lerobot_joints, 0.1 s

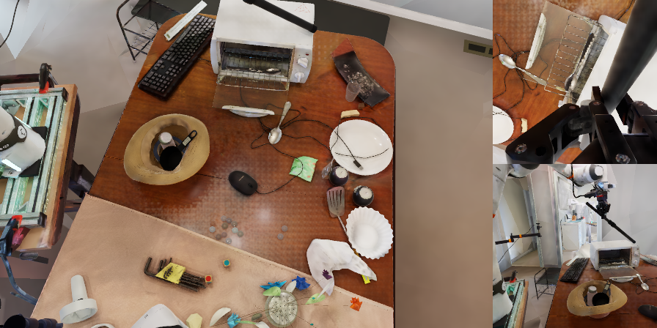R joints 27 24 -2 -77 -1 110 16, 655 305 447, 12 3 -99, -16 99 1, 20. Camera 660 -554 1078, 4 43 -90, 100 -8 0
{"j1.pos": 26.8, "j2.pos": 24.3, "j3.pos": -1.6, "j4.pos": -77.2, "j5.pos": -1.4, "j6.pos": 109.6, "j7.pos": 16.4, "grip.pos": 22}

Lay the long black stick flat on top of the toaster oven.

{"j1.pos": 29.7, "j2.pos": 30.5, "j3.pos": -2.0, "j4.pos": -69.5, "j5.pos": -3.5, "j6.pos": 108.9, "j7.pos": 22.8, "grip.pos": 0}
